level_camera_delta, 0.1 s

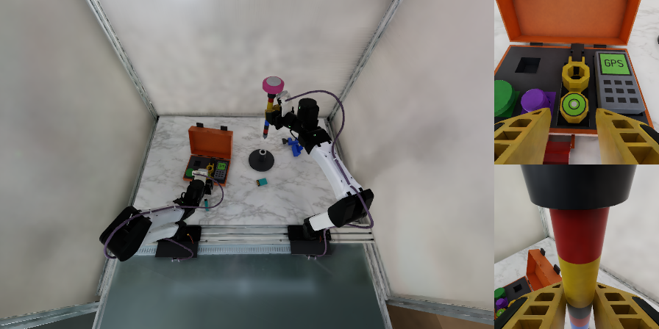R 102 572 586, -67 23 71, 73 1 68, 21. L -192 899 437, 12 46 88, 99 -2 -13, 40. Camera 969, 2 87 50, 100 -2 0

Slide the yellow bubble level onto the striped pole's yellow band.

R500500500500500500479 L505507507501504500499
